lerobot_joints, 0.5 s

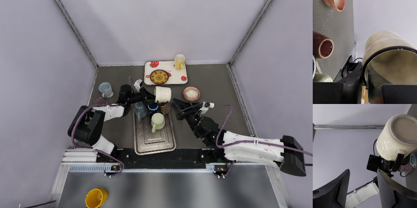R joints 66 50 23 35 43 88, 210 -53 289, 92 39 7, 4 9 -99, 49. L joints -20 92 38 42 49 -79, 304 41 177, 34 -93 -15, 3 -15 99, 8. Camera -108 18 852, 48 3 -88, 0 -100 -4
{"right_j1.pos": 65.9, "right_j2.pos": 50.4, "right_j3.pos": 22.7, "right_j4.pos": 35.2, "right_j5.pos": 43.2, "right_j6.pos": 88.3, "right_grip.pos": 57, "left_j1.pos": -19.8, "left_j2.pos": 91.7, "left_j3.pos": 37.8, "left_j4.pos": 41.5, "left_j5.pos": 49.4, "left_j6.pos": -79.0, "left_grip.pos": 9}

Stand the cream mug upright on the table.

{"right_j1.pos": 73.5, "right_j2.pos": 49.3, "right_j3.pos": 21.8, "right_j4.pos": 25.9, "right_j5.pos": 52.3, "right_j6.pos": 86.0, "right_grip.pos": 56, "left_j1.pos": -8.2, "left_j2.pos": 76.2, "left_j3.pos": 40.4, "left_j4.pos": -7.4, "left_j5.pos": 56.9, "left_j6.pos": -48.9, "left_grip.pos": 0}
